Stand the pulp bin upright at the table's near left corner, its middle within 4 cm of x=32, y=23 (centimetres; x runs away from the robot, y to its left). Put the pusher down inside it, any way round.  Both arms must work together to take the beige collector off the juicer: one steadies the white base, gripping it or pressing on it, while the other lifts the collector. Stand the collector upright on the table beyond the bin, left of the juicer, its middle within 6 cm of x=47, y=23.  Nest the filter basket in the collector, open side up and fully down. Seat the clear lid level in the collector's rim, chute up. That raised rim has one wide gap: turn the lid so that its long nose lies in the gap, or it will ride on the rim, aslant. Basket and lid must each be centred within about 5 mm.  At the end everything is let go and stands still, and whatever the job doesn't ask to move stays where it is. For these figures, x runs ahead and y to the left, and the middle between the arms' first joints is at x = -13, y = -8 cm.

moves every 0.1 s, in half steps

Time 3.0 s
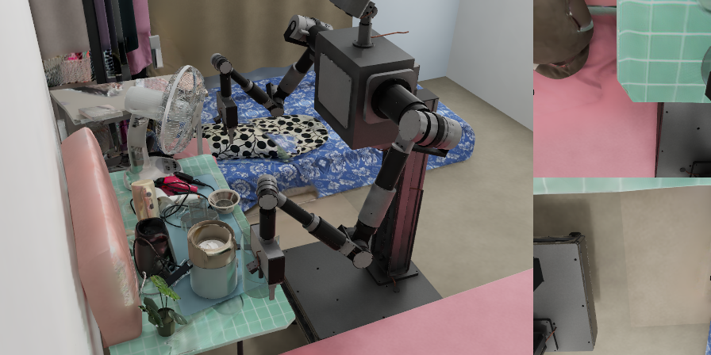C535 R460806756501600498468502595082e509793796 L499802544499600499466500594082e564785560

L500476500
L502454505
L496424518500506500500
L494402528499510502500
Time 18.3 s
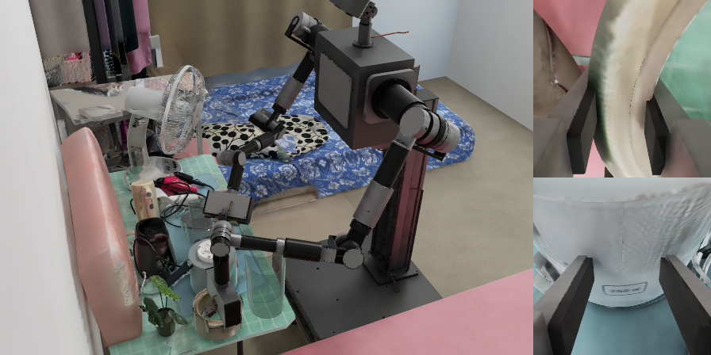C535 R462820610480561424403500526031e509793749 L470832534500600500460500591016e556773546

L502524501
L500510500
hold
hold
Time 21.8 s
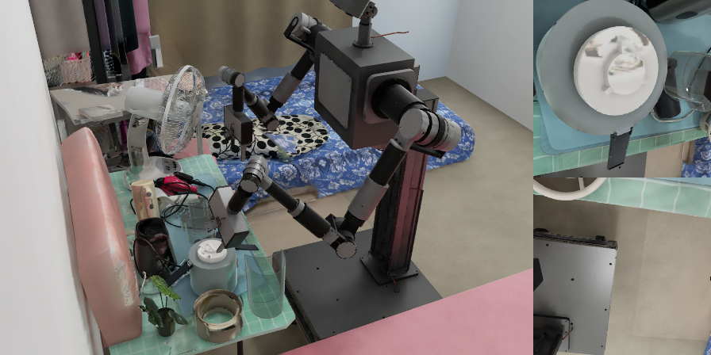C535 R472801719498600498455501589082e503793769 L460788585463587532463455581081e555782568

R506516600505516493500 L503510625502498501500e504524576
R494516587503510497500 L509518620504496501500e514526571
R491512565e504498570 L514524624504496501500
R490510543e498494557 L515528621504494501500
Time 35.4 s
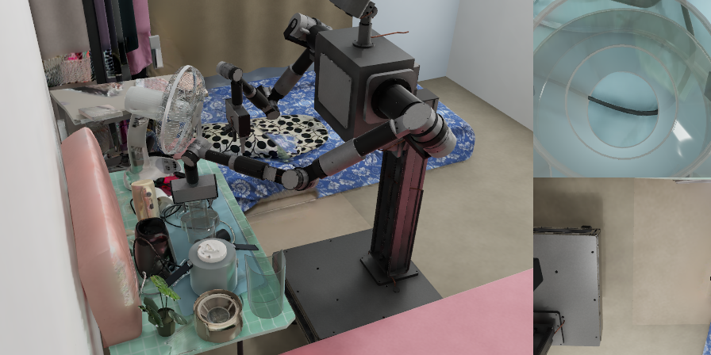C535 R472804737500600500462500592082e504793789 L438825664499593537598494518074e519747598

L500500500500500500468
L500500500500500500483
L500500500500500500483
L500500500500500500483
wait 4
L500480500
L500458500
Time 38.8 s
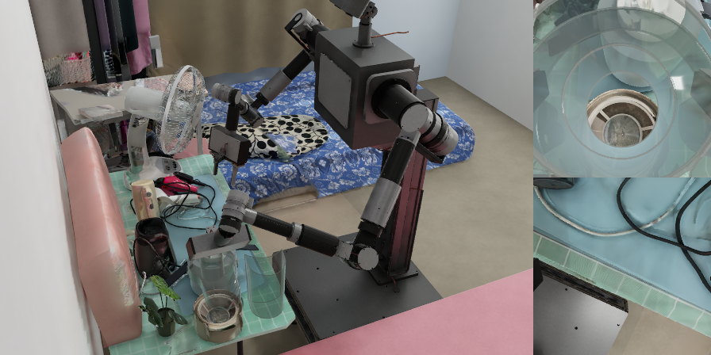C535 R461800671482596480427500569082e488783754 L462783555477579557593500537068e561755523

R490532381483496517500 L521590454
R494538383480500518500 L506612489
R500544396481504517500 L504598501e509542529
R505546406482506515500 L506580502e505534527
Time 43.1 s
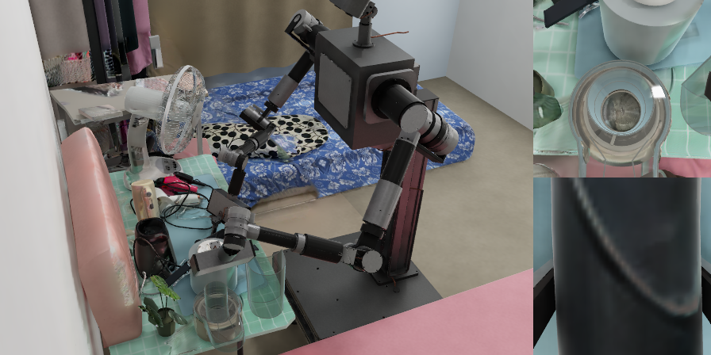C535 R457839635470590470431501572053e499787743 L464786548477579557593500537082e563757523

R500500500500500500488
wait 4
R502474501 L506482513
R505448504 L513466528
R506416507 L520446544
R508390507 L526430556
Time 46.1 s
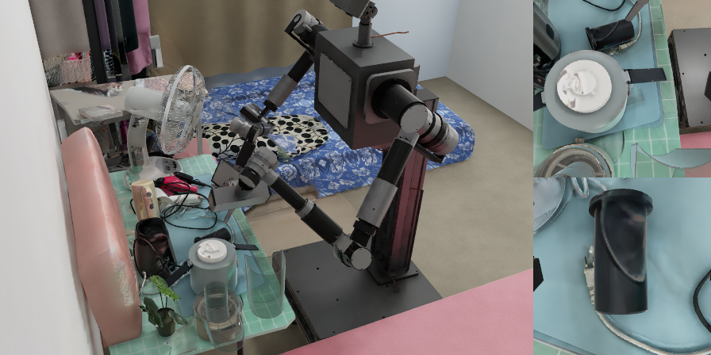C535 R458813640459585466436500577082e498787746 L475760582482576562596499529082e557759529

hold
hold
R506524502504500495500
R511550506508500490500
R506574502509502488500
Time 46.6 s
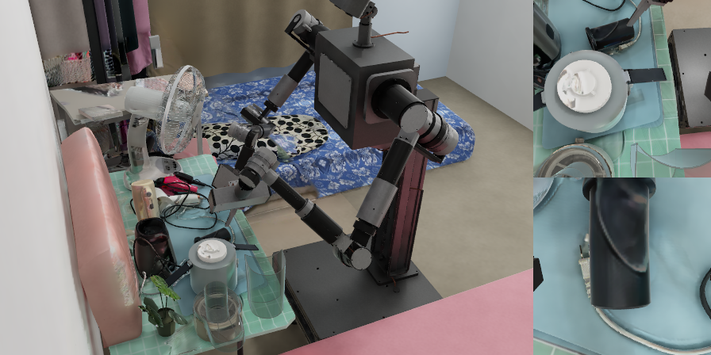C535 R459820641462588469437500578082e499787745 L475760582482576562596499529082e557759529

R501590496511502487500
R493582491507500492500
R482568485
R485546488
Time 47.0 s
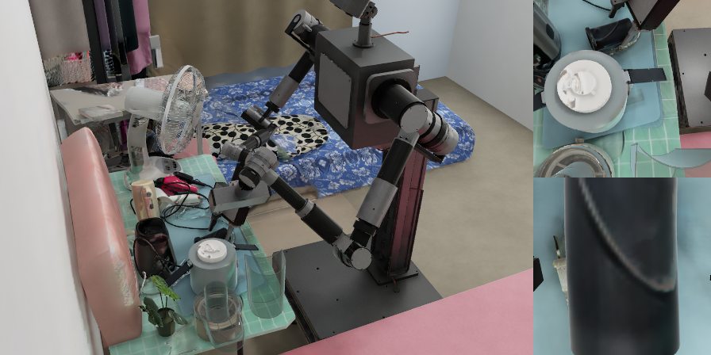C535 R457836638467590473437500578082e501788744 L475760582482576562596499529082e557759529

R490532492
R495516496
R500504500
R500500500500500500460
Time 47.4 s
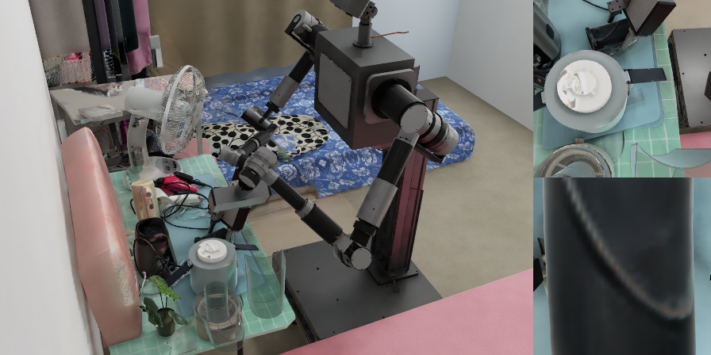C535 R456840638467590473437500578069e501788743 L475760582482576562596499529082e557759529

R500500500500500500460
R500500500500500500484
R500500500500500500488
R500500500500500500488
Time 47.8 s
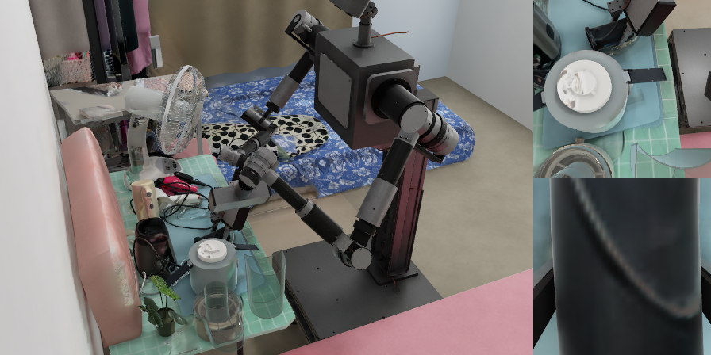C535 R456840638467590473437500578053e501787743 L475760582482576562596499529082e557759530

R500500500500500500488
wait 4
R501478503 L503498516502502501500
R503456503 L504496529502504501500
R505424504 L505494538502506501500
R506402507 L508494543504508501500
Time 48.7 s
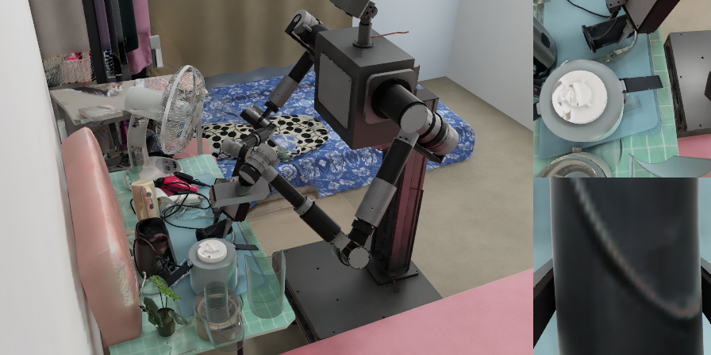C535 R458829639468591474437500578053e499786742 L476759587483575564597500526082e556760531

R507390505 L506496536504508501500
R509384503 L503496527
R512382490488488504490 L501498513
R516386478478476507490 L500500504
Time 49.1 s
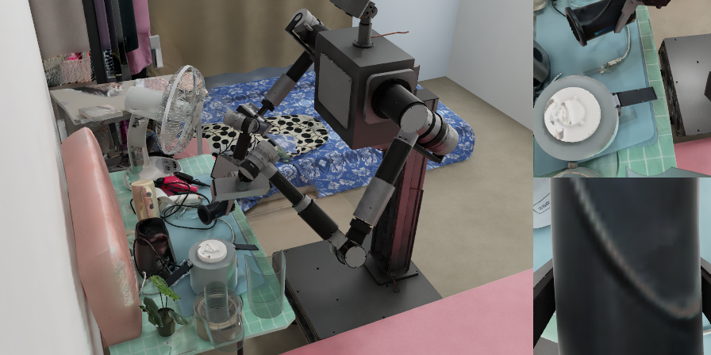C535 R462803638468589466432504573053e495783740 L477759592485574565597499523082e555761533

R518420468471464509490
R518452458464456510490
R519472460464456510490
R519484460464458510490
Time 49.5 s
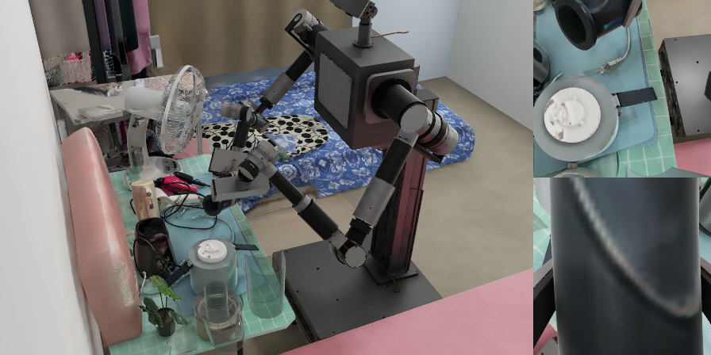C535 R466791628478572434411513544053e493785750 L477759592485574565597499523082e555761533

R517486459464458510490
R516488461466456511490
R516486461466456511490
R515486461466458511490
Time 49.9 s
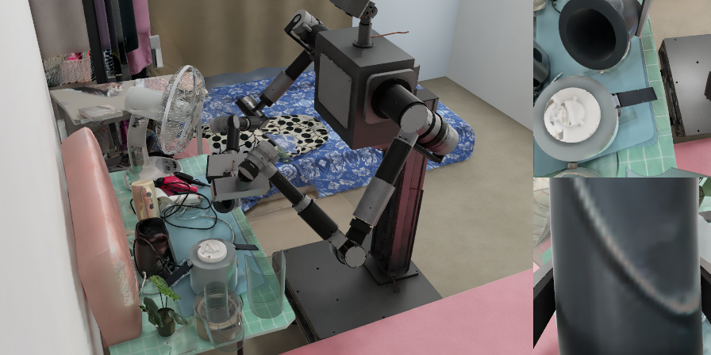C535 R470786618500549413401511506053e492788760 L477759592485574565597499523082e555761533

R516486461468462507490
R515490465472464507490
R510492474481474506490
R504494482487484501490
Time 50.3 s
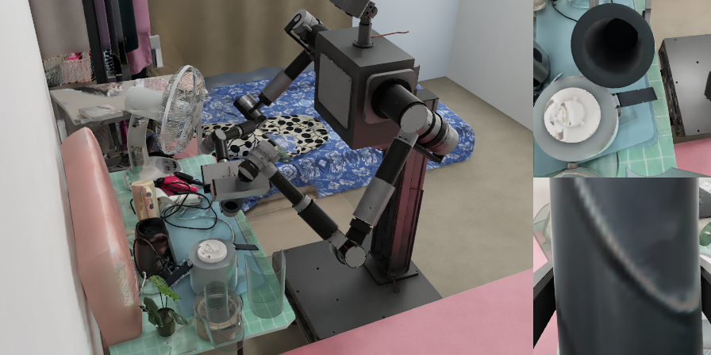C535 R473785611519532407402505481053e491787760 L477759592485574565597499523082e555761533

R503496491493492502490
hold
hold
hold
L495510513498502499500
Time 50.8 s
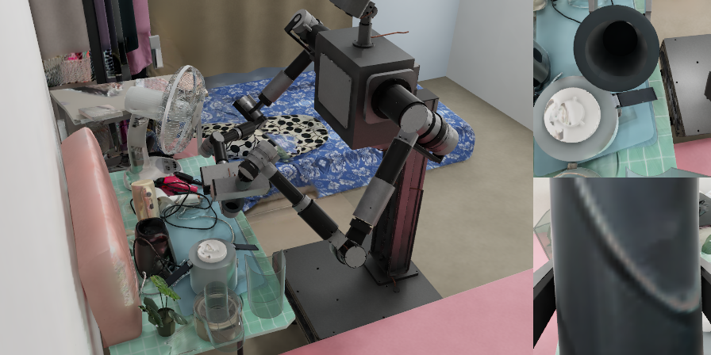C535 R473785611521531407402504479053e491787759 L477759592485575565597499523082e554761534

L492524529
L489532541496502499500
L487538546
L491534537
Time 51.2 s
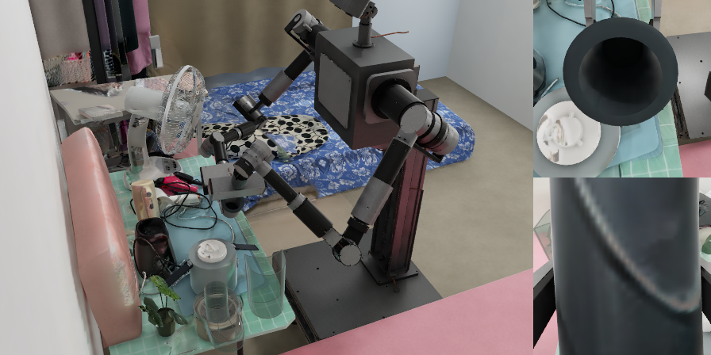C535 R473785611521531407402504479053e491787759 L474766601486576563598499522082e552763538

L497530525
L499524521
L498520518
L499512508
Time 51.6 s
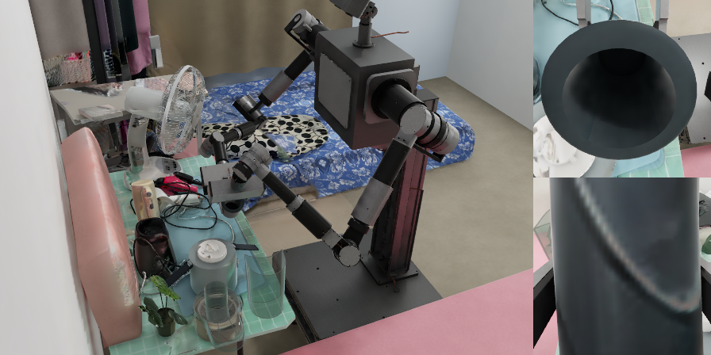C535 R473785611521531407402504479053e491787759 L473770604486576563597499522082e553766540

hold
L500500500500500500468
L500500500500500500468
L500500500500500500488
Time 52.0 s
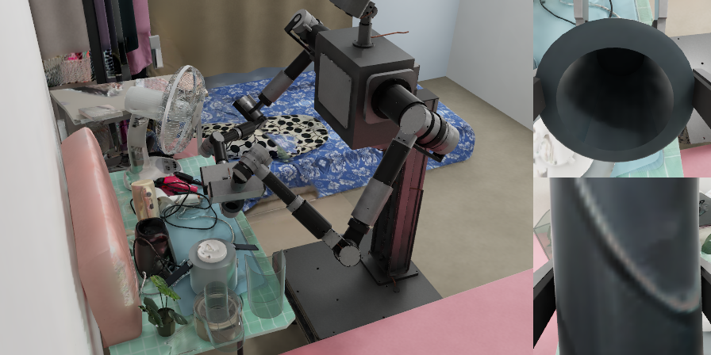C535 R473785611521531407402504480053e491787759 L474771605487576564598499522062e553766540

L500500500500502500488
L500500500500500500488
hold
hold
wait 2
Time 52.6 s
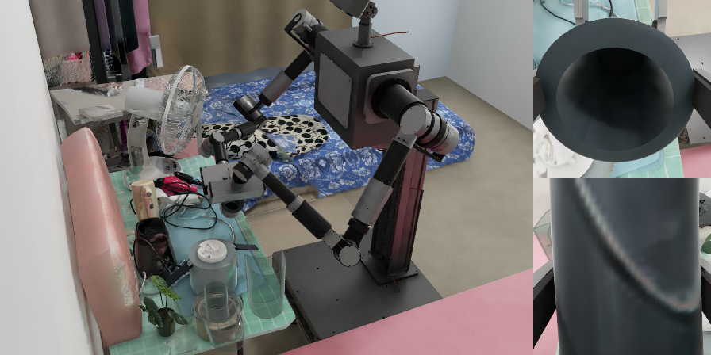C535 R473785611521531407402505480053e491787759 L474771605487576564598499522062e553766540

R500498500500500500530
R500500500500500500530
R500500500500500500511
hold
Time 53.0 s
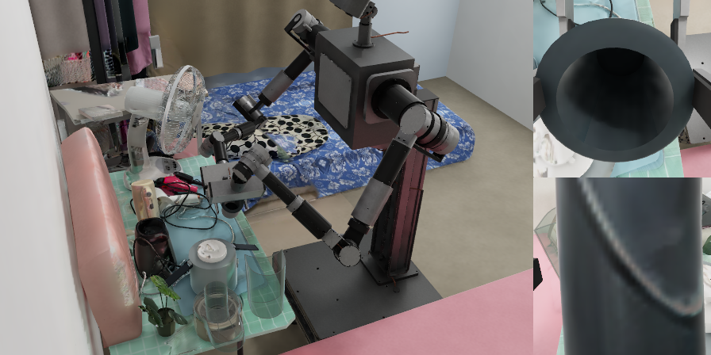C535 R473785611521531407402504479082e491787760 L473771604487576563598499522062e553766540

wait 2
R496494518
R491488535
R485484558506506502500 L513494483486502497490
R480484578512510502500 L528490465474502495490
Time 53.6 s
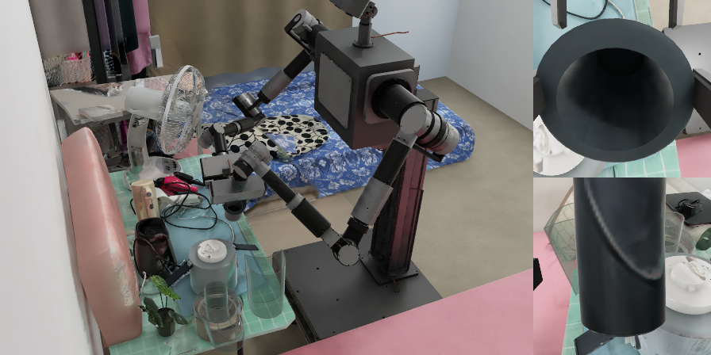C535 R472781620519534408402504481082e488786766 L476771602489581558598498521062e552763539

R482492577526520505500 L543482441460500494490
R483500568538530507500 L557478425446500491490
R486500557535526509500 L562472418440502489490
R487498546531522509500 L566472413438502488490
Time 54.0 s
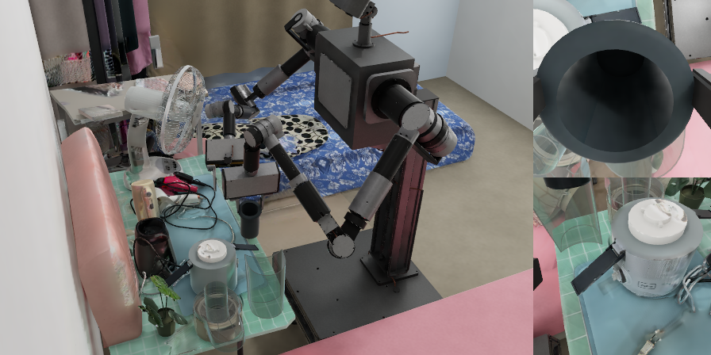C535 R469781634500557418400503502082e483783772 L489766586497598522598498521062e547751531

R493496531521518506500 L558482413452502493490
R495496519513512505500e494494483 L551496414466502494490
R498498510508504503500 L536506432482500496490
R503496499 L520510456
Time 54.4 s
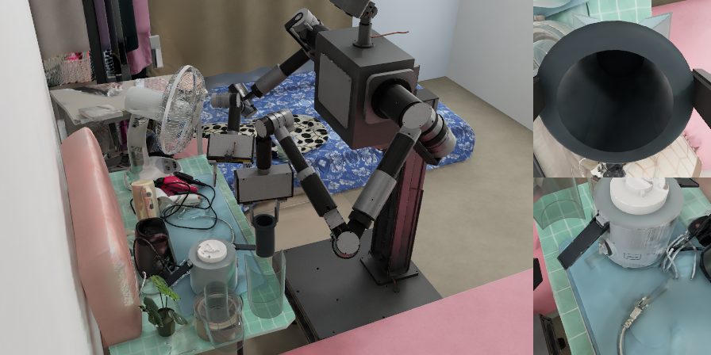C535 R468782638493564424400500509082e480781770 L498765570501600500598499521062e549744524

L511506476
L503502492
hold
hold
L503514491
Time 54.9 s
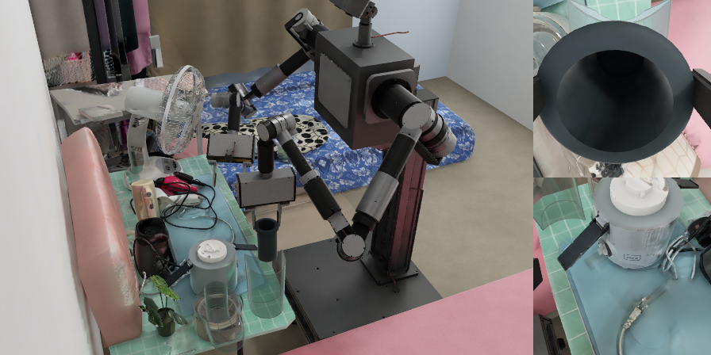C535 R468781638493564424400500509082e480781770 L499766568501600500598499521062e552745522

L505528481
L506532483
L503530491
L502528494
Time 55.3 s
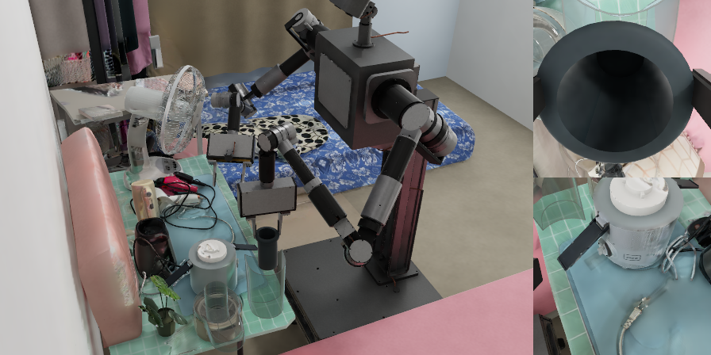C535 R468781638493564424400500509082e480781770 L500772565500600500598500521062e557747520

L503526499
L502534501
L503542499
L503556499
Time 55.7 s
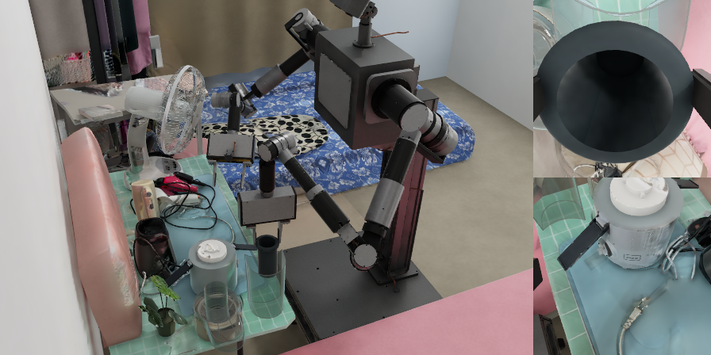C535 R468781638493564424400500509082e480781770 L500780565500600500598500521062e560751520

L502566501
L503564499
L503560499
L504546500
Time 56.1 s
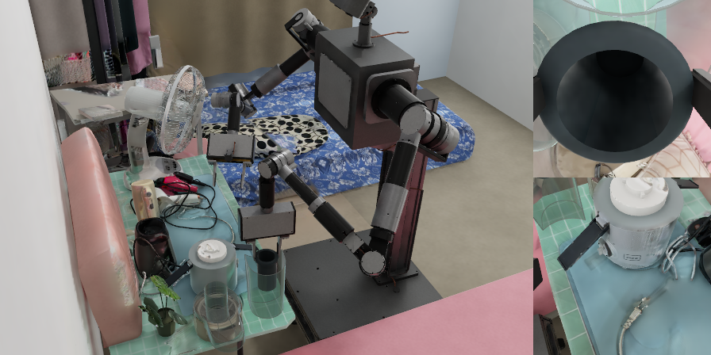C535 R468781638493564424400500509082e480781770 L499793565500600500598500521062e566756521

L504534500
L502518501
L502504501e505494493
Le503492492
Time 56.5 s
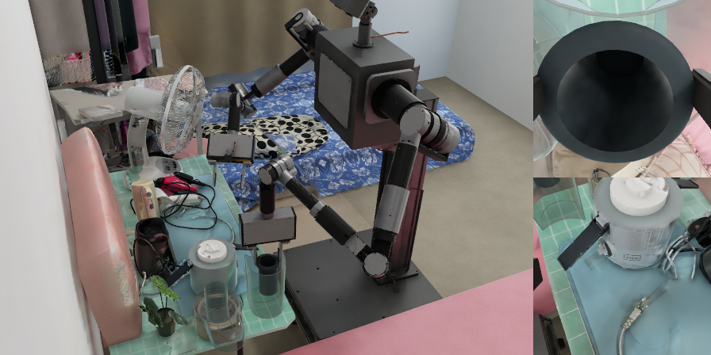C535 R468781638493564424400500509082e480781770 L500797565501600500598499521062e567757520

hold
hold
hold
L501506498
L501512496
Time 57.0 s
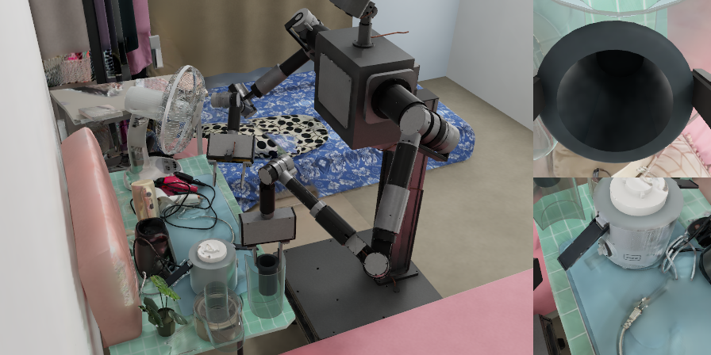C535 R468781638493564424400500509082e480781770 L500797565500600500598500521062e568757520

L503512497
L503512499
L500514500
L500514500
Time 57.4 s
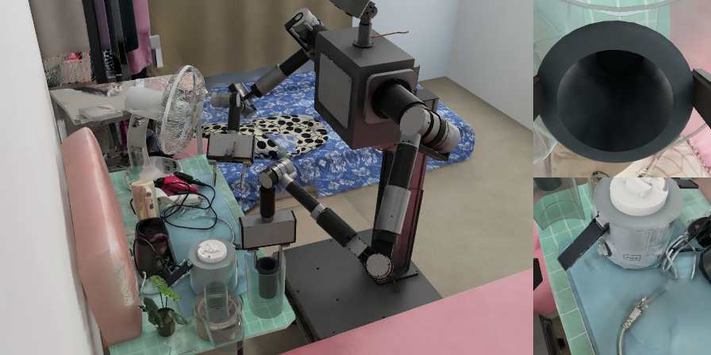C535 R468781638493564424400500509082e480781770 L500799564500600500598500521062e569758520

L500514500
L500514500
L500516500
L503518499e509496493
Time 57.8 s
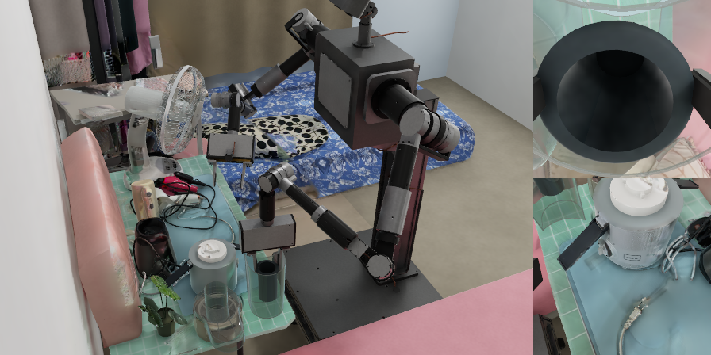C535 R468781638493564424400500509082e480781770 L500803564500600500598500521062e570759520

L502514501e507494492
L501514498
L500516500
L502512501
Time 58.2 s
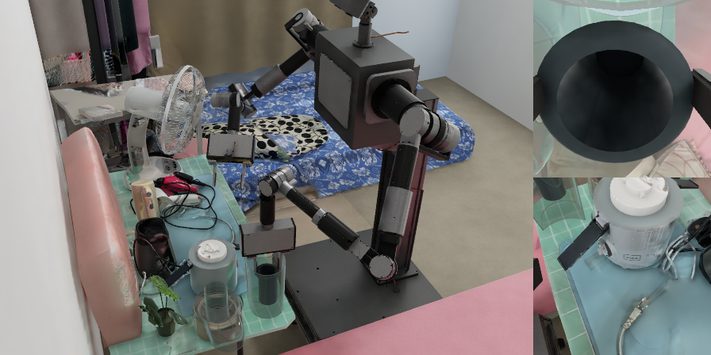C535 R468781638493564424400500509082e480781770 L500806564500600500598500521062e571759520

L500514500
L500518500
L500514500
L500514500
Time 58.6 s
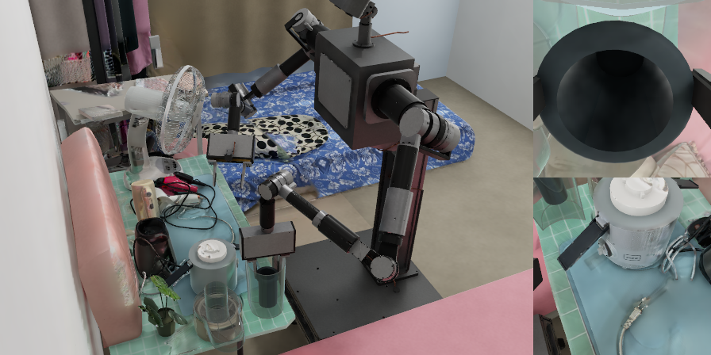C535 R468781638493564424400500509082e480781770 L500809564500600500598500521062e572760520

L500516500
L502512501
L502514501
L500518500
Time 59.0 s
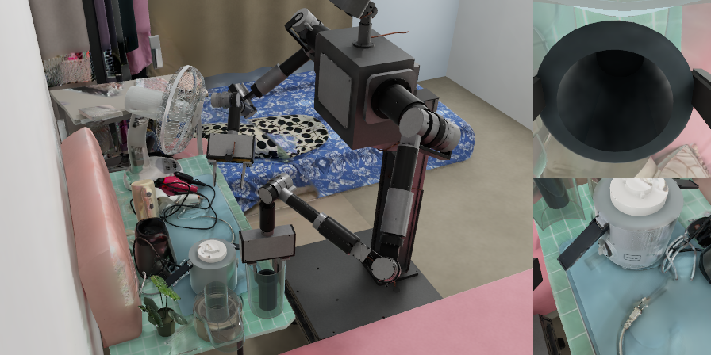C535 R468781638493564424400500509082e480781770 L500812564500600500598500521062e573761520

L501514498
L501512498
L500516500
L502512501
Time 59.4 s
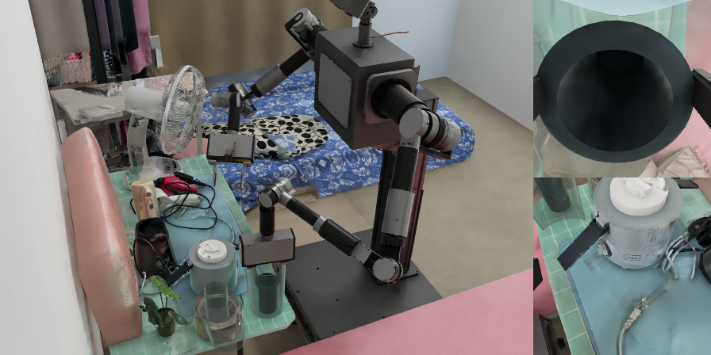C535 R468781638493564424400500509082e480781770 L500815564500600500598500521062e574762520

L502504501
hold
hold
hold
L500500500499500502514
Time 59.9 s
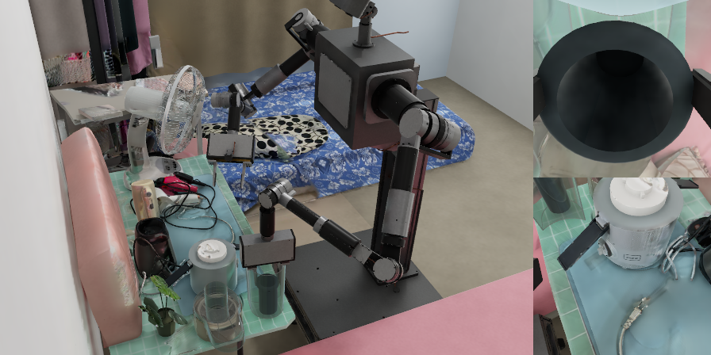C535 R468781638493564424400500509082e480781770 L500816564500600500598500521066e574762520

L500500500499500502506
hold
hold
hold
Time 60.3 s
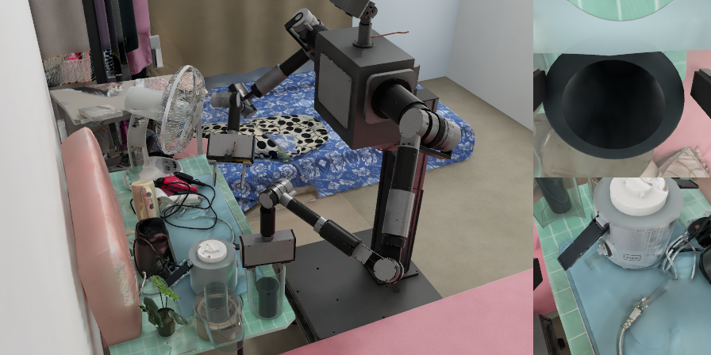C535 R468781638493564424400500509082e480781770 L500816564500600500598500521068e574762520

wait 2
L500484500
L500468500
L498462499
L497458501
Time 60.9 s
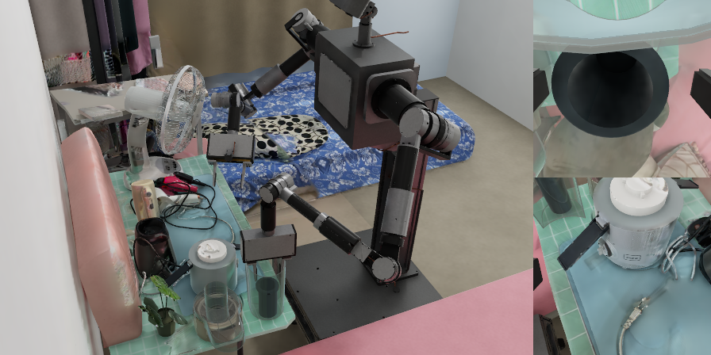C535 R468781638493564424400500509082e480781770 L501810564500600499598500521068e573760520

L497452501
L498450499
L498430499
L497410501
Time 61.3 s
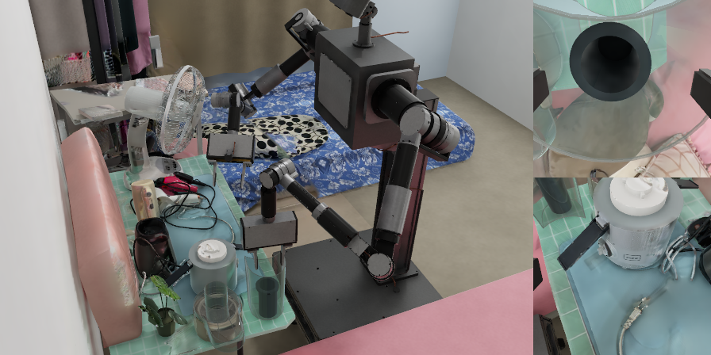C535 R468781638493564424400500509082e480781770 L501797564501600499598499521068e568755518

L494408500499500502514
L494410500501500503514
L496434500
L496454499
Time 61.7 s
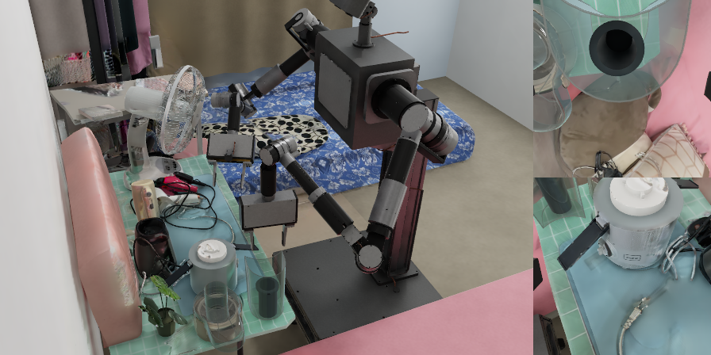C535 R468781638493564424400500509082e480781770 L501780564500600500598500521081e562749518

L496476499
L497494501
hold
hold
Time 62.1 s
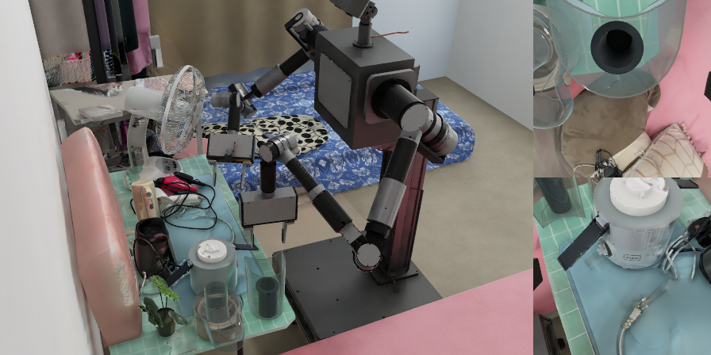C535 R468781638493564424400500509082e480781770 L500779564500600500598500521081e561748518

hold
hold
hold
hold
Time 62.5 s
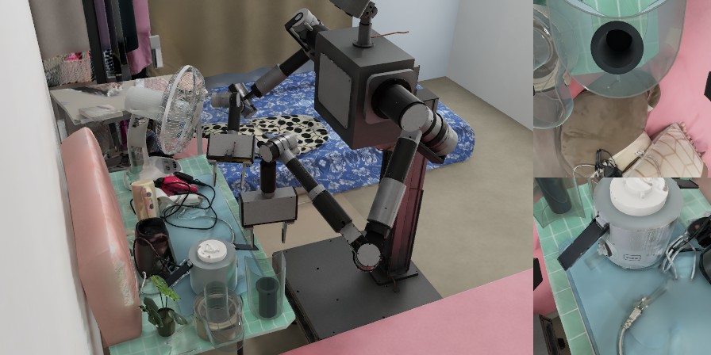C535 R468781638493564424400500509082e480781770 L500779564500600500598500521081e561748518

hold
hold
hold
hold
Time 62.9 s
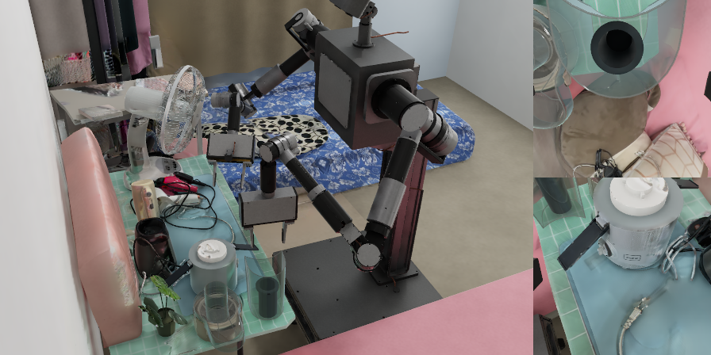C535 R468781638493564424400500509082e480781770 L500779564500600500598500521081e561748518

hold
hold
hold
hold
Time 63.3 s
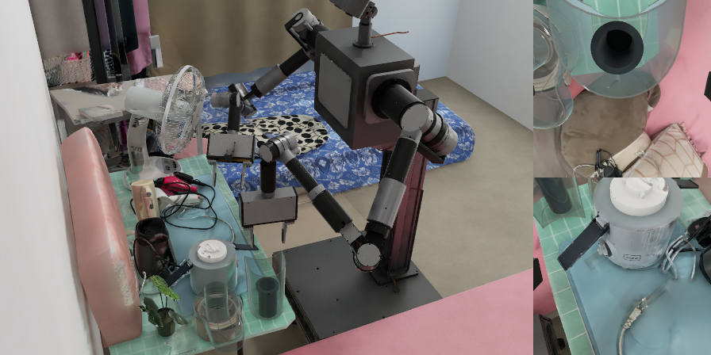C535 R468781638493564424400500509082e480781770 L500779564500600500598500521081e561748518

done
